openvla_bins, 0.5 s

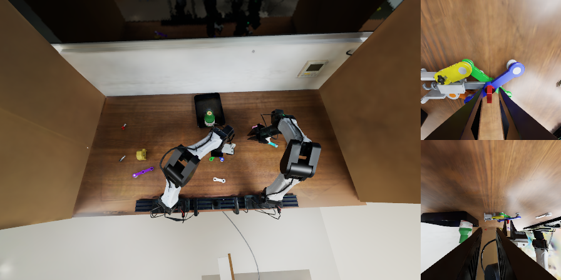R 230 -17 874, -65 26 72, -3 93 -36, 23. L 36 78 906, -2 38 92, -2 92 -38, 26. Camera 910, -1 -37 -93

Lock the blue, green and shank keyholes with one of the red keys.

128 128 128 128 128 128 60 128 129 128 128 128 128 71
